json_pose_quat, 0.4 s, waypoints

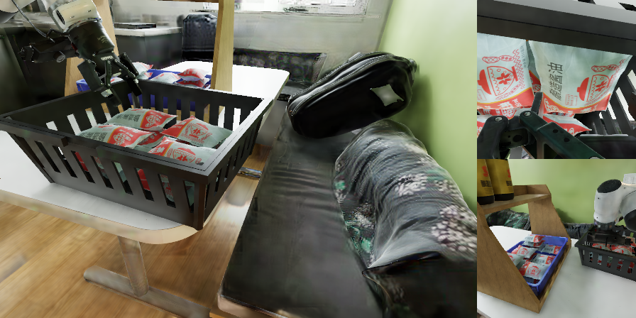R 525 46 130, 21 -42 -88, 87 49 -2, 87. Camera 248 -528 323, 67 54 -51, 65 -76 4
{"arm": {"position": [0.525, 0.046, 0.130], "rotation": [0.205, 0.489, 0.837, -0.132], "gripper": 0.087}}

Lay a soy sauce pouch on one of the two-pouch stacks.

{"arm": {"position": [0.531, 0.029, 0.078], "rotation": [0.210, 0.492, 0.835, -0.128]}}
